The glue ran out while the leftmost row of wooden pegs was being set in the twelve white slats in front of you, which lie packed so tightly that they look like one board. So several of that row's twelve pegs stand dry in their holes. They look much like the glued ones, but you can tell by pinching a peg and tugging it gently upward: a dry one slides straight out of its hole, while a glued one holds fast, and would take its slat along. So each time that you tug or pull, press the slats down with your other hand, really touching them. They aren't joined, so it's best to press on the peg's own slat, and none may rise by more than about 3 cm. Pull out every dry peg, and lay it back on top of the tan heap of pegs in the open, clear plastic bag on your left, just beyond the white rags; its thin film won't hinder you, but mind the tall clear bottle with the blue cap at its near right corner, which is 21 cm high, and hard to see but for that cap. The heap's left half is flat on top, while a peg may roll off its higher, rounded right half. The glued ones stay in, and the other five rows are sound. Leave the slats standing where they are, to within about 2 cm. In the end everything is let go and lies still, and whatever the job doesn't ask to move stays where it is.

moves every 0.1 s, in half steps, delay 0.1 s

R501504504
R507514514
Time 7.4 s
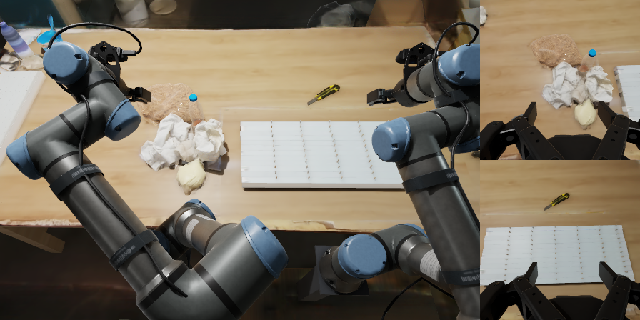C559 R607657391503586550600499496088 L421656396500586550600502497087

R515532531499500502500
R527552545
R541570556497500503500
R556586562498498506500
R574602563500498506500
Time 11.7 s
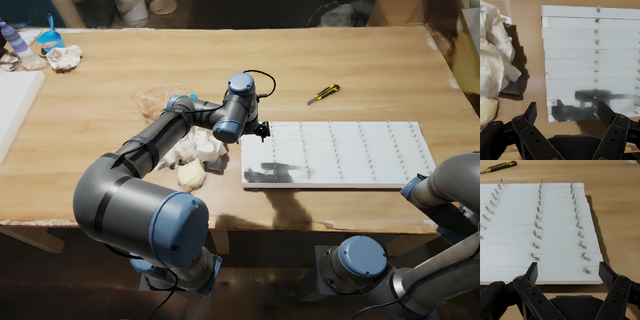C559 R680742377501571571600500498088 L517726397508600504600492499087

L606594406493502513500
L582578418495502511500
L559560435495500509500
L534538457
L513518481
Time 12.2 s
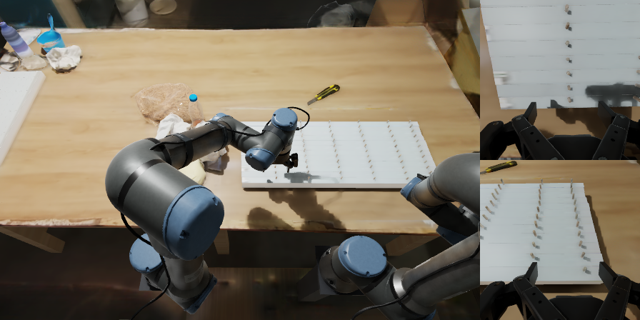C559 R680742377501571571600500498088 L534742381500600500600500498087

L503504497
hold
hold
hold
R499506502500500500460 L501508502500500500460
R501512502500500500460 L501512502500500500460
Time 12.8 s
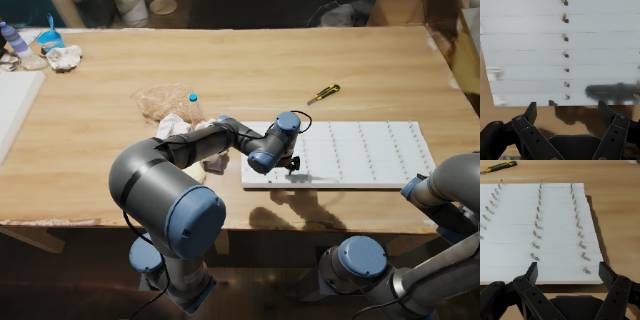C559 R680742377501571571600500498087 L535743380500600500600500498087

R501512502500500500460 L501512504500500500460
R501512502500500500460 L500510500500500500460
R499510502500500500460 L500510500500500500466
R499512502500500500460 L500510500500500500473
R500510500500500500471 L500512500500500500488
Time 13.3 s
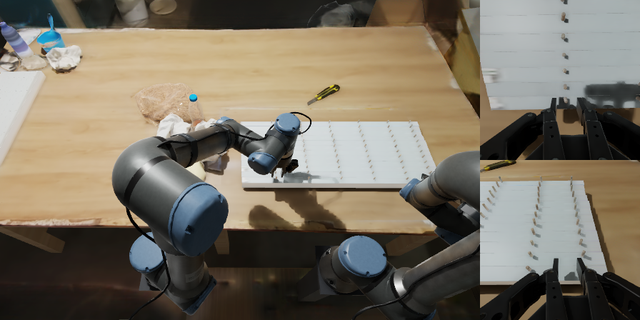C559 R680744377501571571600500498021 L536745380500600500600500499026

R500508500500500500486 L498508499
R500508500500500500495 L498508499
R499508502 L498506499
R499508502 L500508500
R500506500 L500508500
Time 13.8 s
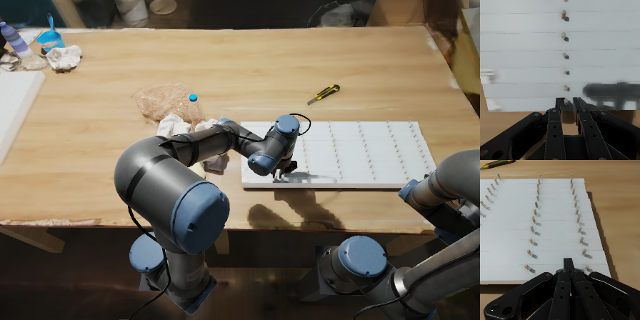C559 R680746377501571571600500498000 L536747380500600500600500499019

R500506500 L500508500
R500508500 L500506500
R500506500 L498506499
R500506500 L498506499
R500504500 L498506499
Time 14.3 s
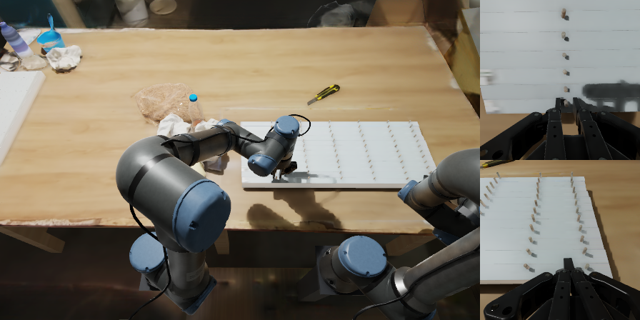C559 R680747377501571571600500498000 L536748380500600500600500499019

R500506500 L500506500
R500506500 L500506500
R500506500 L500506500
R500506500
R500504500 L500502500500500500492
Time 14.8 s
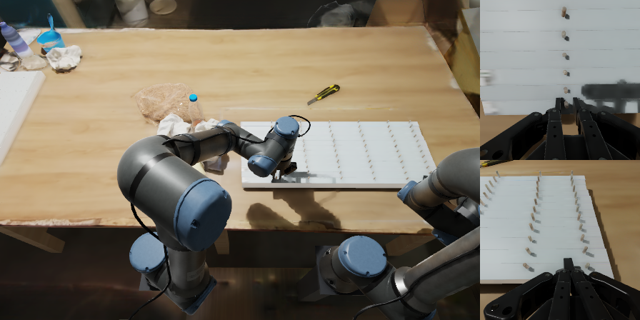C559 R680748377501571571600500498000 L536749380500600500600500499019

R500504500 L501500498500500500492
L501500498500500500492
L498500499
L500500500
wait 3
R500502500
hold
hold
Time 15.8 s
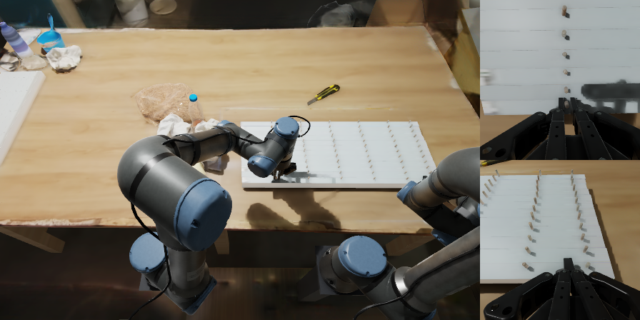C559 R680749377501571571600500498000 L536749380500600500600500499011

hold
hold
hold
R500502500
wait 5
L500500500500500500488
L500500500500500500488
L500498500500500500488
L500496500500500500495
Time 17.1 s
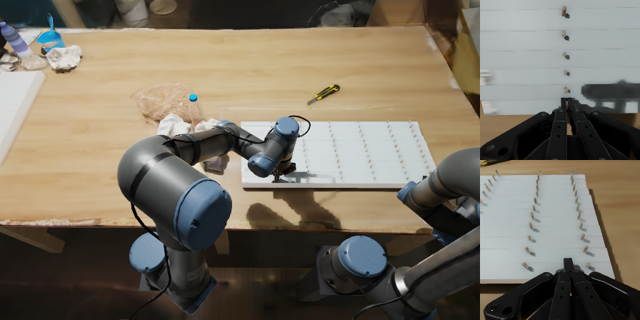C559 R680749377501571571600500498000 L536749380500600500600500499005

L500494500500500500495
L500494500500500500495
L498494499
L498494499
L500494500
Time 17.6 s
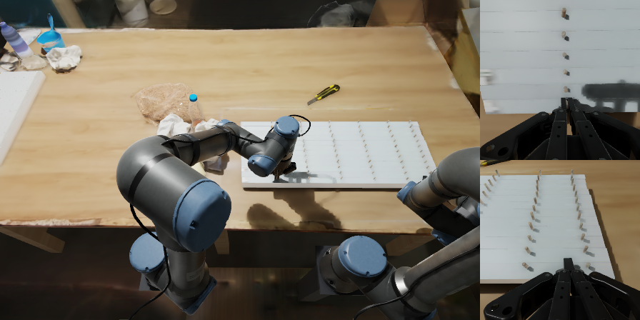C559 R680749377501571571600500498000 L536748380500600500600500499005

hold
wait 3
L498492499
L498484499
L500474500
L500470500
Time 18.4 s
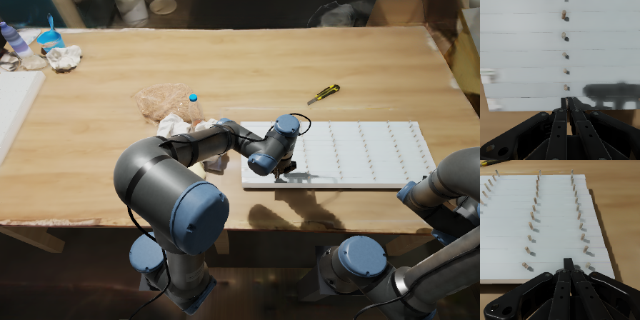C559 R680749377501571571600500498000 L536746380500600500600500499005

L500472500
L500474500
L500472500
L500468500
L498472499
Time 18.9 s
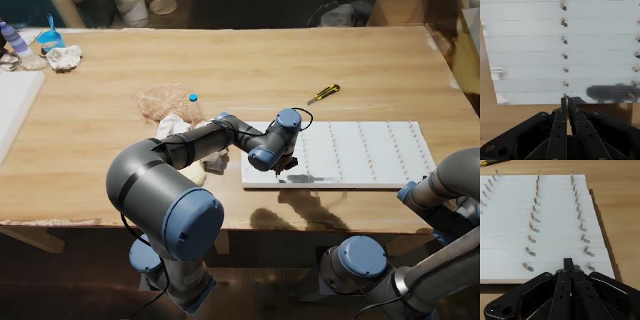C559 R680749377501571571600500498000 L536739380500600500600500499005

L500486500
L500496500
hold
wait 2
L491494525502498499495
L468470591511492497495
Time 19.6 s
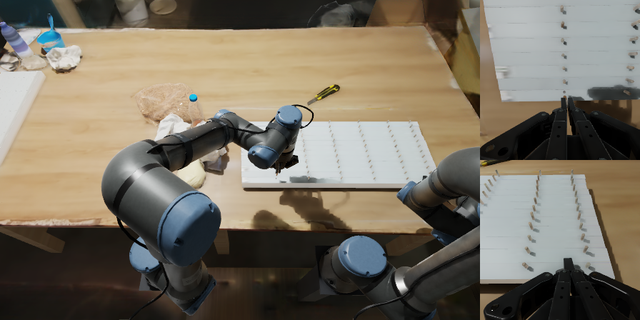C559 R680749377501571571600500498000 L536736381500600500600500499005

L427436681522482495495
L372400756533472494495
L401428679522480495495
L361416689525478498495
L306392707532472504495
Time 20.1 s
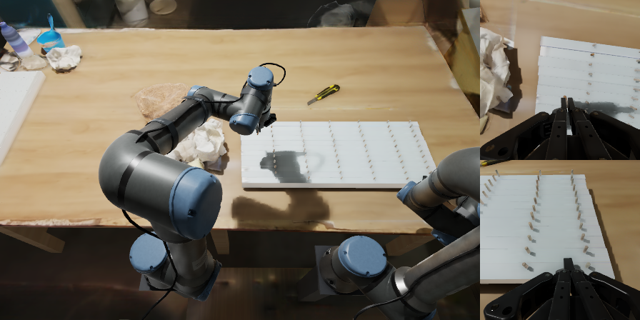C559 R680749377501571571600500498000 L516721421503598518599495513005

L326404681528476503495
L314408647525476507495
L296404630525476509495
L317416613523478508495
L360438568514484508495
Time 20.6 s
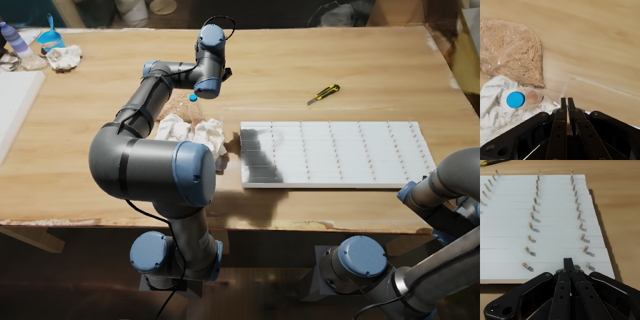C559 R680749377501571571600500498000 L472698458492592538595495532005

L406458541509490505495
L421464533507490504495
L481494507
hold
hold
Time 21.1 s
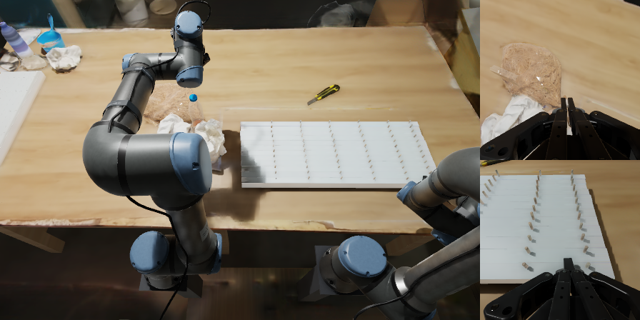C559 R680749377501571571600500498000 L456690465487589543593496538005

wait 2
L492510506
L472530526503498503495
L441560552507496504495
L410594573509494505495
L384616579511492507495
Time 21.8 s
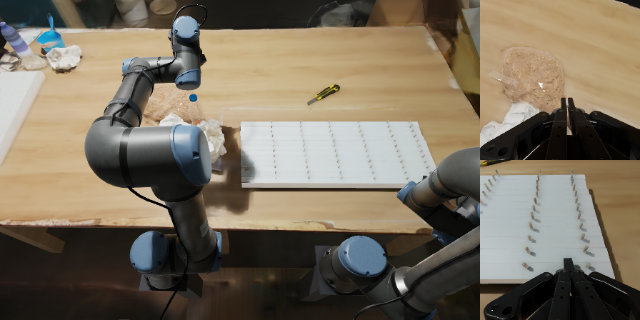C559 R680749377501571571600500498000 L447699473484587546592496539005

L368632577510490509495
L357640563512490509495
L355640548512490509495
L364630530510490509495
L382612516508490508495
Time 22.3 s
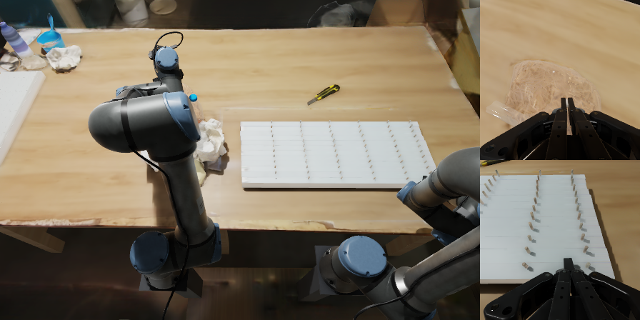C559 R680749377501571571600500498000 L418727487475582552589498545005

L408588504506492508495
L442558499505496505495
L474526497
L494508498
hold
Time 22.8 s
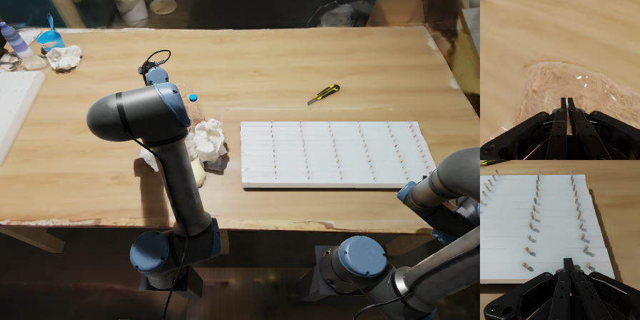C559 R680749377501571571600500498000 L403742488470579554587500549005

hold
hold
L500502500500500500515
L500502500500500500515
L500500500500500500515
L500500500500500500505
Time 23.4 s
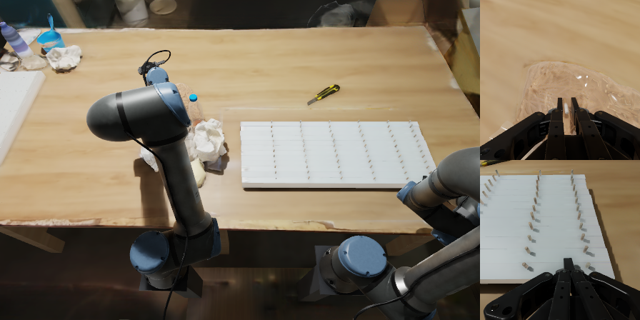C559 R680749377501571571600500498000 L403742488470579554587500549019

hold
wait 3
L508492500
L531470500497504497500
L566436499495506495500
L600400498494510492500
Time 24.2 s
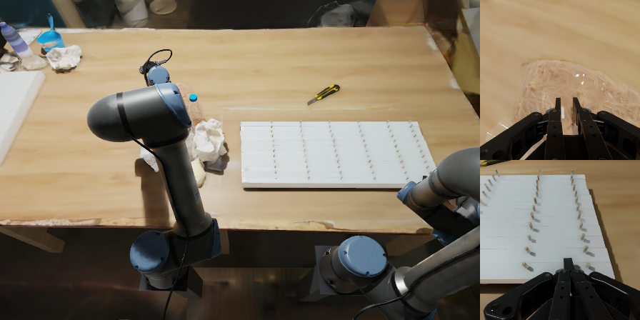C559 R680749377501571571600500498000 L408738488472580552588500547019

L624376485492512492500
L638362471490514491500
L645354452490514491500
L645356437490514491500
L633364428490514491500
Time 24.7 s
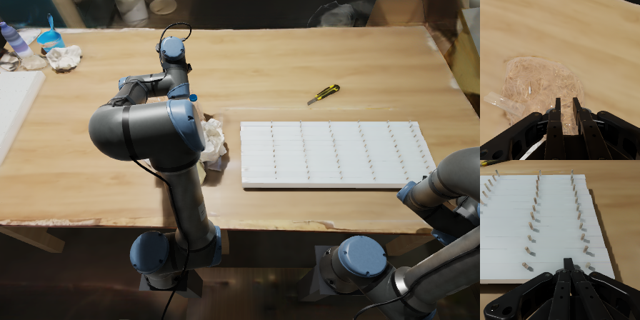C559 R680749377501571571600500498000 L439709480483586548592497538019

L613384426489512493500
L585410436493508494500
L553440456497504497500
L522470481
L505488495
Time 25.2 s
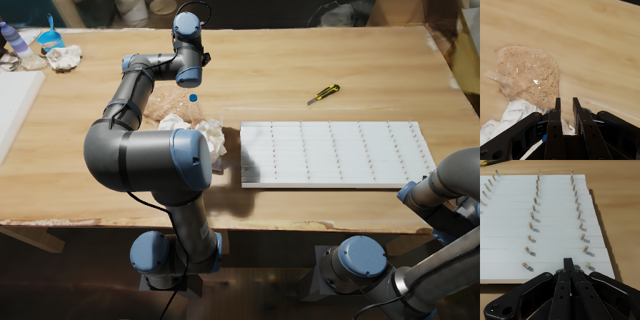C559 R680749377501571571600500498000 L456692468489589544594495533019

L500494500
L500494500
hold
hold
hold
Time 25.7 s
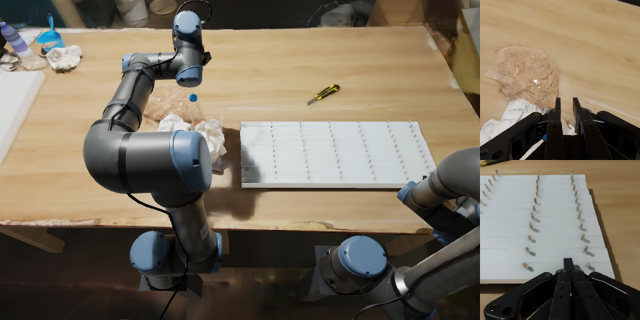C559 R680749377501571571600500498000 L457691467489589544594495533019

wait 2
L525514490496504499500
L593552461489510495500
L683602412478520490500
L752648354468528489500
L676606390477520494500
L680614353472522497500
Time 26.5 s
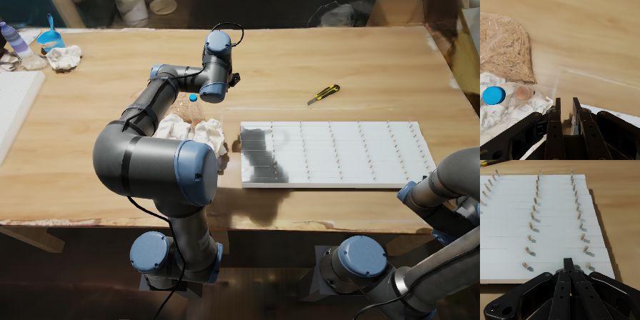C559 R680749377501571571600500498000 L494711447500595530598494520019

L692630301468524498500
L665612322471522499500
L627600318474518504500
L608598303471520507500
L594586326476518504500
